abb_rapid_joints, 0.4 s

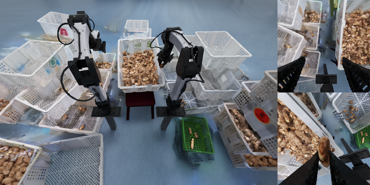R joints 9 89 88 -83 -5 45, 280 -169 506, 8 10 -99, -58 -80 -13, 25. L joints 13 78 100 -85 7 10, 276 275 619, 47 -2 -88, 1 -100 2, 94. Camera -404 7 1039, 62 -1 -78, 0 -100 1
T_ROB_R: MoveAbsJ [9.0,89.3,87.9,-82.8,-5.0,44.7], vmax, fine, tool0;
T_ROB_R: g_MoveTo 24.9;
T_ROB_L: MoveAbsJ [12.8,77.7,100.0,-85.0,7.1,9.9], vmax, fine, tool0;
T_ROB_L: g_MoveTo 94.0;

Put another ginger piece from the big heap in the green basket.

T_ROB_R: MoveAbsJ [-2.2,80.5,75.9,-82.6,-8.1,32.7], vmax, fine, tool0;
T_ROB_R: g_MoveTo 20.1;
